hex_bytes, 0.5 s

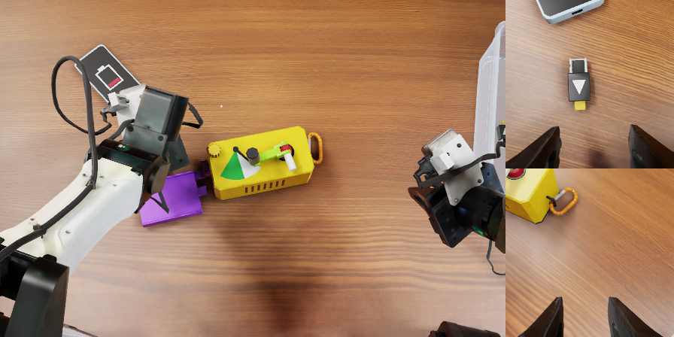R 249 754 221, -39 76 51, 79 0 62, 28. L -148 847 313, -13 87 47, 94 -5 35, 42. Camera 906, 1 95 31, 100 -1 0

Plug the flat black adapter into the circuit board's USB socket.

800800800800800800B4F8017F480180C8077F98FD
